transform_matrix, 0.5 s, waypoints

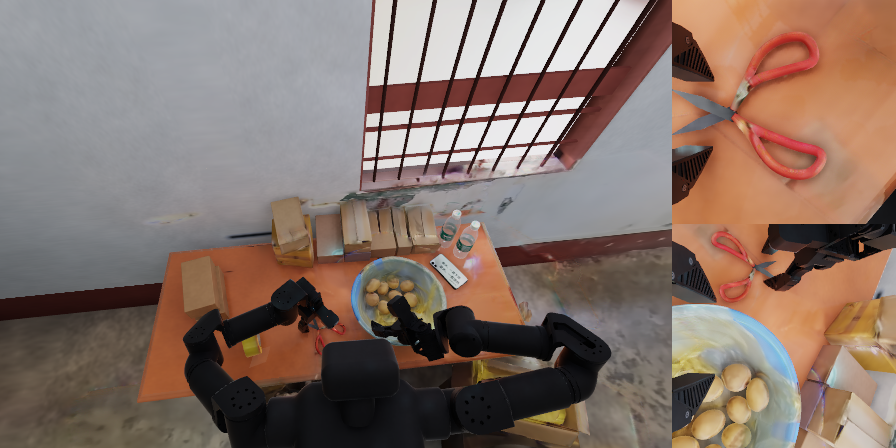R 310 -126 197, 52 37 -77, 58 -82 0, 68. L 369 112 18, 0 0 -100, -66 75 0, 60. Camera -80 41 1336, 56 -3 -83, -7 -100 -1
right matrix: 0.629 0.578 0.520 0.310 0.447 -0.816 0.367 -0.126 0.637 0.002 -0.771 0.197; gripper: 0.068
left matrix: -0.755 -0.656 0.004 0.369 -0.656 0.755 0.001 0.112 -0.003 -0.002 -1.000 0.018; gripper: 0.060

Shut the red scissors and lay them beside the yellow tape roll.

right matrix: 0.636 0.577 0.512 0.309 0.451 -0.817 0.361 -0.126 0.626 0.001 -0.780 0.198; gripper: 0.069
left matrix: -0.755 -0.656 -0.001 0.367 -0.656 0.755 0.000 0.110 0.000 0.001 -1.000 0.004; gripper: 0.058
